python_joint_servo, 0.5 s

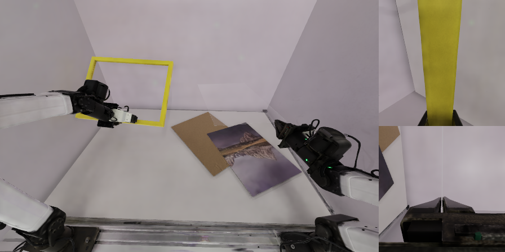R joints 8 59 18 40 0 90, 349 -347 240, 99 15 -3, 3 0 100, 1. L joints -9 91 70 -31 -1 88, 419 336 178, 61 -8 -79, -78 10 -62, 20. Camera -89 6 590, 76 0 -66, 2 -100 1
right.servo_j([0.147, 1.027, 0.312, 0.693, -0.008, 1.579])
right.gripper.move(0.001)
left.servo_j([-0.163, 1.582, 1.215, -0.534, -0.021, 1.538])
left.gripper.move(0.020)

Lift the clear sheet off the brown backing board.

right.servo_j([-0.016, 1.024, 0.392, 0.618, -0.135, 1.585])
right.gripper.move(0.000)
left.servo_j([-0.121, 1.896, 1.516, -0.854, -0.033, 1.471])
left.gripper.move(0.000)
